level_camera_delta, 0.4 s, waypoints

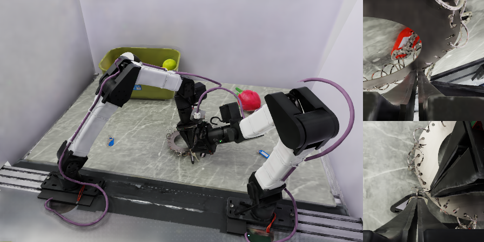R 46 650 651, -83 49 26, 29 -3 96, 1. L 36 667 686, 25 90 -35, 91 -35 -23, 3. Camera 705, 0 62 78, 100 0 0

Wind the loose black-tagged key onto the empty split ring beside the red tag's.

R500497505494502502499 L500500500500500500497
